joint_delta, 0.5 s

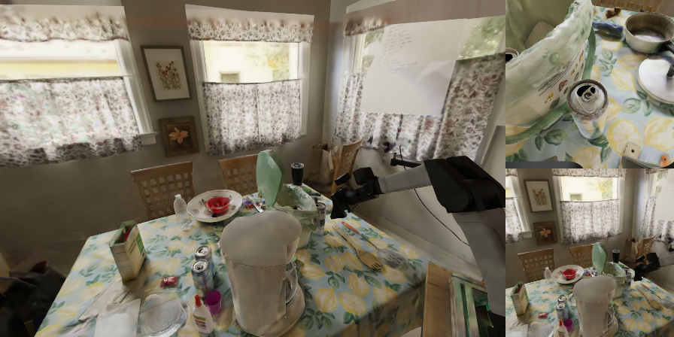R joints -41 127 92 -10 -30 -24, 458 -305 139, 79 -2 -61, -6 -100 -5, 73. Camera 235 469 662, 63 -69 -36, -75 -65 -7

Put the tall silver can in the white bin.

R491561615434425421501
